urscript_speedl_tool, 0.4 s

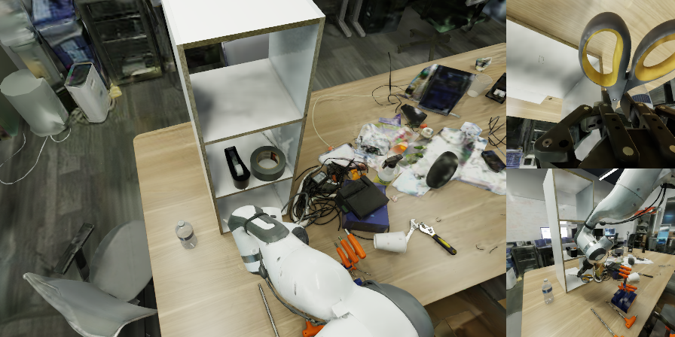R -39 1047 448, -44 81 39, -67 -1 -74, 21. Camera 1264, -1 82 57, 100 1 0

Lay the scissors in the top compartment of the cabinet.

speedl(in_tool([-0.126, -0.016, -0.201, -0.03, -0.05, 0.02]), a=5)
rq_move(255)
